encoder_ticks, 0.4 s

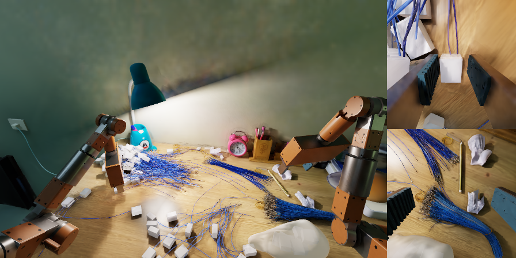R joints 157 -82 -83 -92 7 139 -15, 547 -347 158, 37 7 -93, 18 -98 -1, 88. L joints -142 -90 117 -74 -25 121 36, 597 295 27, 0 0 -100, -92 -39 0, 32. Torso joints 0. Base. Camera 51 3 574, 88 0 -47, 0 -100 0
3838,1114,1102,1001,2131,3626,1881,88,430,1021,3379,1201,1766,3425,2459,32,0,0,0,2048

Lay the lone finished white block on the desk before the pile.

3838,1114,1102,1001,2131,3626,1881,88,437,1021,3381,1204,1769,3416,2459,32,0,0,0,2048
